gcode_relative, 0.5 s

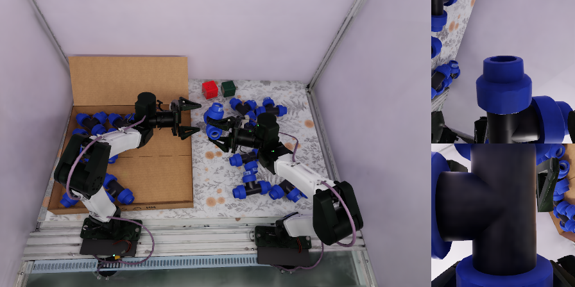R 283 -24 259, 24 96 -15, -43 -3 -90, 56. L 356 33 226, 23 -97 -12, 42 -2 91, 93. Camera -182 3 989, 50 -5 -87, 3 -100 7

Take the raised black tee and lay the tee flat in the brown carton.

T1 G91 G1 X0.0 Y0.0 Z0.0 A0.0 B0.0 C0.0 S40.0
T2 G91 G1 X5.1 Y-22.7 Z-3.3 A0.1 B0.0 C0.0 S93.0
